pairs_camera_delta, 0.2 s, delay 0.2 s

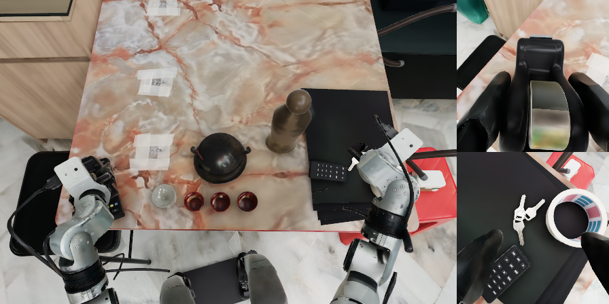R 332 28 676, 40 1 92, 64 71 -29, 74. L -313 53 683, -41 -36 84, 84 -50 20, 57. Camera 1080, 0 -36 -93

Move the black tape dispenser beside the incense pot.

R: position x=+0 y=+0 z=+0 rotation rx=+0.0 ry=+0.1 rz=+0.0 grip=+1 | L: position x=+49 y=-5 z=-5 rotation rx=+0.5 ry=+6.2 rz=+17.9 grip=-40
